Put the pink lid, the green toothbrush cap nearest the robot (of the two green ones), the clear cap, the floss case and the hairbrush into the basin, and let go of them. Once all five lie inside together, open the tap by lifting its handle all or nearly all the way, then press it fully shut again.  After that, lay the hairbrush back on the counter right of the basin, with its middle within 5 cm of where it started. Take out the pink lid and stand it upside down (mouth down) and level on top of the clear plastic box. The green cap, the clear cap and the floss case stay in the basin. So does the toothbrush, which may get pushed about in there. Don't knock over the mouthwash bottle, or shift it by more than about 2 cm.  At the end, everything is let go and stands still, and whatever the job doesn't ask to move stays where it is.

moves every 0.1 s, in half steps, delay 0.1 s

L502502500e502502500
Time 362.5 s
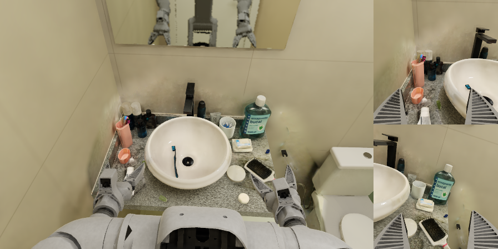C546 R575690376502533594595471509119e581648210 L444688383501538593600501498119e408642225

L506508504502506502500e506506498
L514516505502512502500e514510495
L518524507502514504500e520516493
L522534505502518506500e526522493
L532546498500524504500e530526492
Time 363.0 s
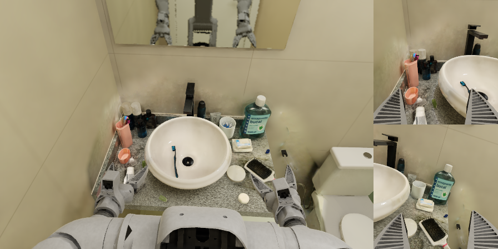C546 R575690376502533594595471509119e581648210 L449694384511537592599504487119e411644224

L537558490498526504500e534528492
L541566482496526506500e536530494
L547574473494528504500e536530496
L550578465492530502500e536530496
L548578459490528503500e536528498
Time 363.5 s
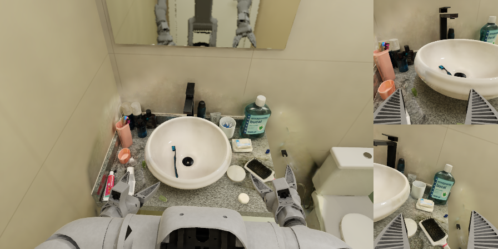C546 R575690376502533594595471509119e581648210 L462711378533542584592507461119e418651223

L544572458490524501500e532524498
L540560460490520499500e526520501
L532546466492516498500e520516501
L519528479496510500500e514510499
L508510492e508504500
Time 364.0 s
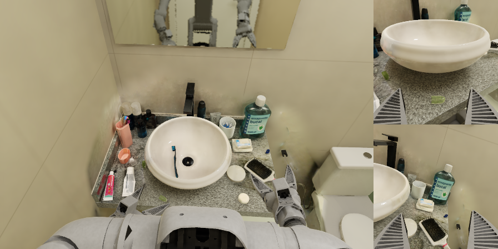C546 R575690376502533594595471509119e581648210 L471725369546549574584503446119e424655223

hold
hold
hold
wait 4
R494516498496498504500 L502506504500500500460
R486532495490496507500 L504510508500500500460
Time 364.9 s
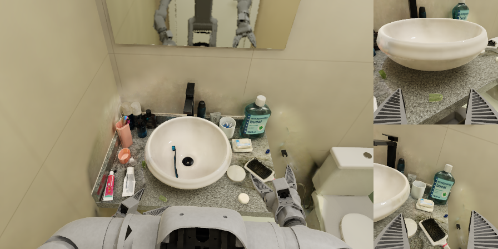C546 R574691376501533594595472509119e581650211 L472726369546549574584503445100e425656223

R471568490479494515500 L509520516500500500460
R459594486471492522500 L511528521500500500478
R459612488467490524460 L511534525500498500486
R465624490465490522460 L509536526
R476608495469492518466 L511536525
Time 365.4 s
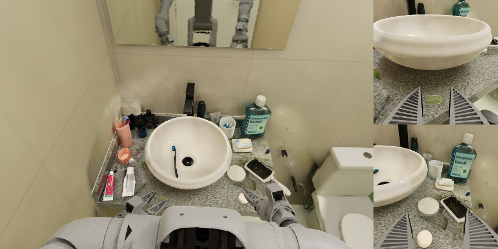C546 R564716371486555582598493521075e582659217 L475732373546548574584503446052e425662228

R484588499475494513491 L512534527
R492552502484496507500 L512530527
R496526504492498504500 L509528526
R496508504 L505518518
R498504502 L501510510
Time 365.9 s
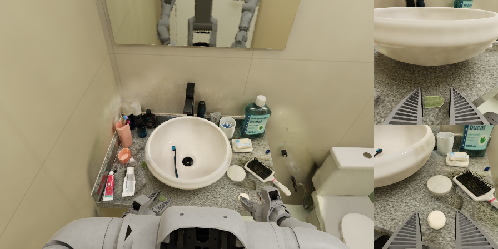C546 R562728371480564574597502524066e584669226 L478739378546548574584503446052e426668233

L498504504
L498504502
L498502502500500502460
L498502500500500502460
L498502500500500500466
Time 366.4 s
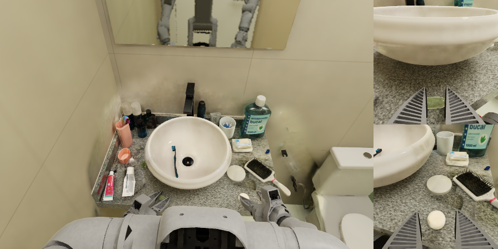C546 R562729371480564574597503524066e584670227 L479740379546548574584503446032e426669234

L496502500500500500468
L498502500500500500468
L498502500500500500468
hold
hold
L493490490
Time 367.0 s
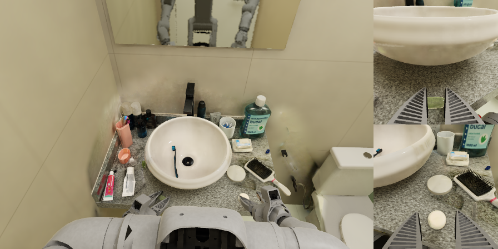C546 R562729371480564574597503524066e584670227 L479740379546548574584504445032e426669233

L487480481
L484454465500498498490
Re512496501 L481432453500496498490
Re512496501 L486406459502488498490
R506498502 L490390466504482498490
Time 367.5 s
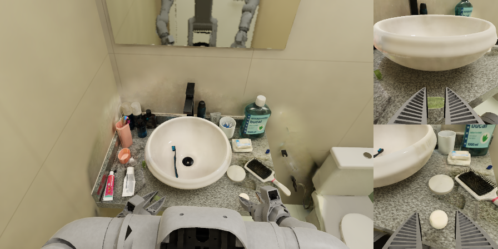C546 R561729371479564574597503525066e584670227 L474726372543547577586504449032e428660225

L497376488506476496490
L504372504506476496490
L509388520506478496490
L512406527508482496490
L509440522506490498490
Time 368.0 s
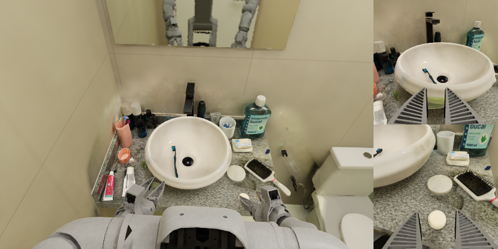C546 R562729371480564574597503524066e585669227 L475699374531541586593503465032e436649215

L505466512
L500488504
L500492504
L500496502
L500496502
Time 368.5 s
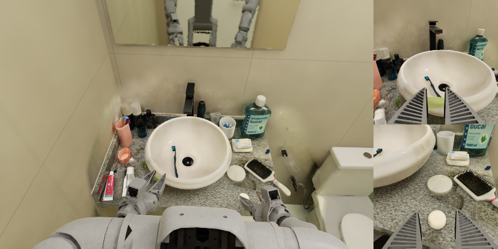C546 R562729371480564574597503524066e585669227 L476694376529539587595503468032e438650216

L500496502
L500496502
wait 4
R498508504 L503500512
R498514508 L507502526
R495530518 L513500549498502500490
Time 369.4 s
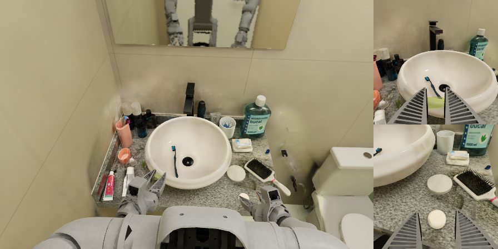C546 R562730371480565574597503524066e585670227 L476694378529539587595503468032e438653218

R496540528 L516500565496502502490
R498546534 L521494583498504502490
R498544536 L523494593498504502490
R500534530 L524494599498504502490
R499522524 L524494601498506502490
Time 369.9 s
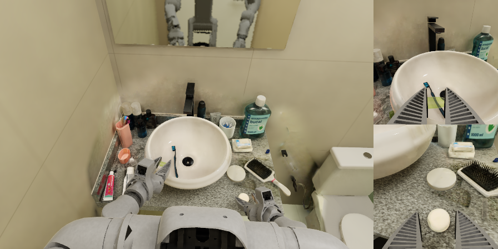C546 R560740376479565573597504524066e585674232 L481695394530544585594503465032e437678241

R501510514 L526498605498506502490
R502502508 L526504605496506502490e509552658
R502500506502500498464 L528526599492506502490
R500500504500500498464 L529544595488506505490
R500498504500500498482 L531578580484506507490
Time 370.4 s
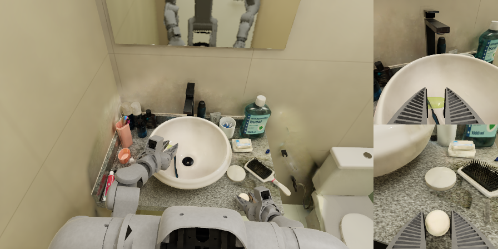C546 R560743378480564574597503524043e585675234 L488702420533551580592503460032e438693280

R500498504500500498488 L528600573480506509490
R498484502500500500488 L527606561479506511490
R500470500500500500488 L525600555480506509490
R502436500502494500490 L516572541486504507490
R500412494504486502490 L514546527490504505490
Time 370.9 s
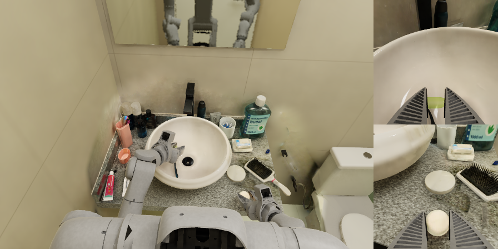C546 R561736380480564574597502525043e588675235 L493726434531566569589504456032e439693301

R491392488506474504490 L511518515
R487386483506464504490 L506506506e516502501
R466394502506464504490 L506502498500500498520e520504493
R447406519506466506490 L508502498500500498520
R431414550510472505490 L500502496500500498519
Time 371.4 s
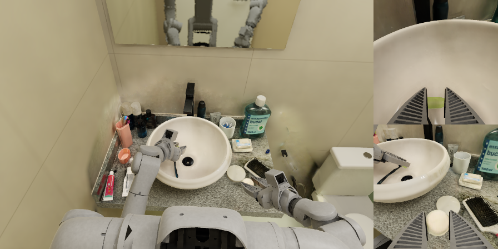C546 R555709379458558570587504549043e599673242 L495728436532567567589504455047e442692304

R422424566512478505490 L500496496502500498505
R433442558510484503490 L495466486512496497500
R457454548508490502490e530508578 L491438478520494495500
R477476525502494502490e526494543 L484408465528492492500
R495490510 L478390459534488492500e535508380
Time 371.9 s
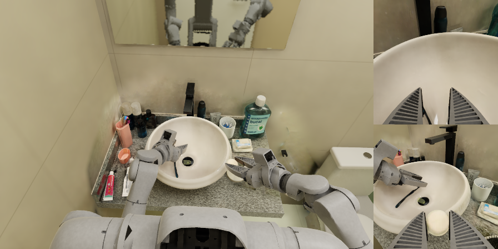C546 R541697390447552567580503560043e606677260 L493715433531556576591507458050e443693293

R498496502 L461398454534488494492e533500368
L447416453530488494492
L409450457524486499495
Re514488495 L390474458520486501500
Re516486495 L376492459516486503500
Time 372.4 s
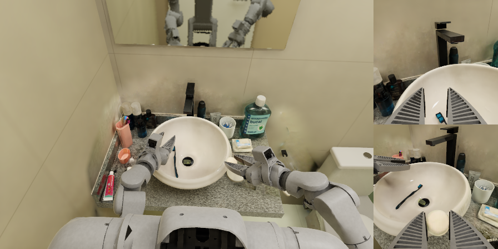C546 R541696391447552567579503561043e608676262 L475695423522534591595514472042e445691265

L376498459514486503500
L382518459504486506500e474464425
L390536460496488506500e469470446
L410568465478488509500
L428590468467488512500
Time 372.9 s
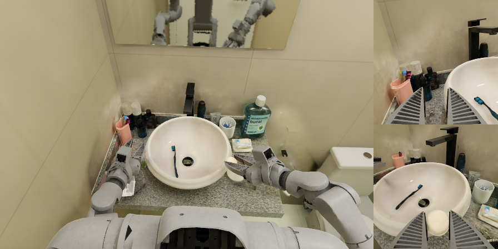C546 R541696390447552567579503561043e610675262 L446701415509534594597519484042e439685252

Re512488493 L449600483459490510500
Re514486493 L464598498456490508500
L484574509464492506500
L493554514474494505500
L497526510486498503500
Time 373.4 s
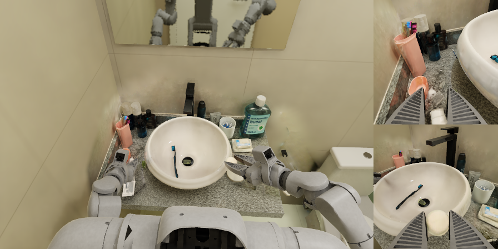C546 R541696391447552567579503561043e611674262 L438722413500561579597520485042e433689264

L494508506
L496502502
L498504500
L498504498
L496504498
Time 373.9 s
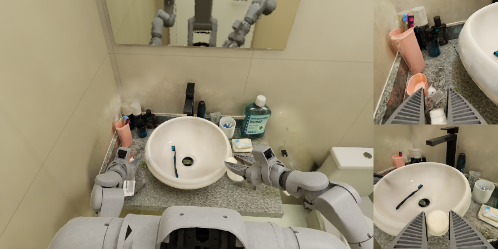C546 R541696391447552567579503561042e612673262 L438724414499564577597520484042e430690270

L498504498
hold
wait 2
R491500513502498498490 L500506502
R481502523502496498490 L500512506
R464500542504492496490 L501522512
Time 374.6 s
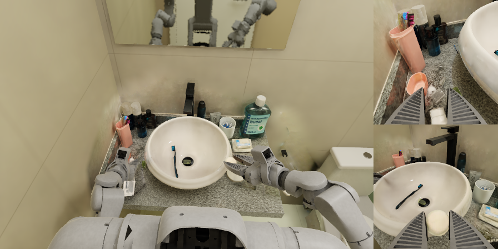C546 R540697391447552567579503561042e612673265 L438725415499564576597520484042e431690270

R453498559504490494490 L499530518
R448494573506486494490 L501534522
R449490583506486492490e513490621 L503536524
R451492587508488492490 L503536524e523506509
R451488589508488492490 L503536524502500496500e521506511
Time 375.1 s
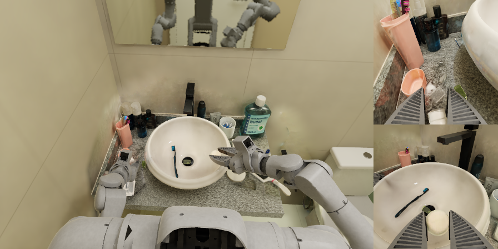C546 R526701403442555560572500570042e613674286 L437734418499565576597521484042e433691271

R457504587503490490490 L503528520
R460516582499492490490 L505520516
R470548576491498488490 L505508512
R476576569485500487490 L502500506
R479588561481502487490 L502496504500500500460
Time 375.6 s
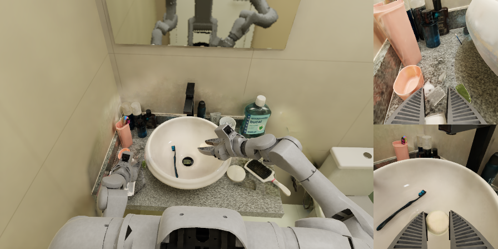C546 R515713420443563553567498574042e606674310 L437740422499565576597519484042e436692272

R481586559481504489490 L502496504500500500460
R484562545487504491490 L502492504500500500471
R490536531492502494490e476484543 L502488502500500500471
R495514516e497484526 L502460502502500498471
R501496514 L504436502506500496490
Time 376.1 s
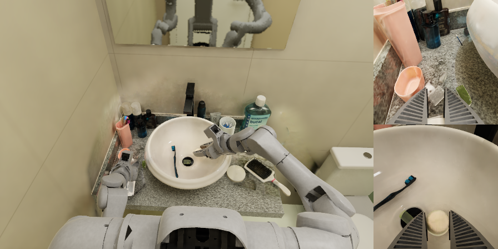C546 R512731429449573545569503573042e596674324 L438738422499565576597519485030e436692273

R500492508502500498519 L500400504511496487490
R498498500500498500519 L498378502515492481490
R500494498500498500515 L516364503523494479490
R502492498502500500500 L528364504527496478490
R508460494508504506500 L540386502527500484490e554500471
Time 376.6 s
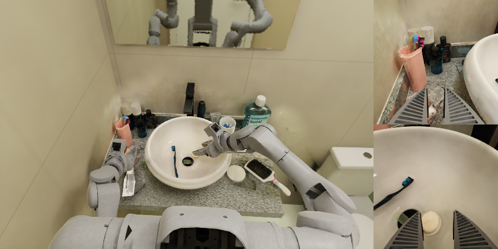C546 R512730430449573546569502573059e597673324 L438711422504554584599508490030e438692272

R517438485513508511500e542500460 L546402501528502490490e548496463
R528418470515512515500e556502433 L536438498518502495490
R538396470519514519500 L524466497510502497490
R550408459517512517487 L512486497
R557434447513508513487 L506494500
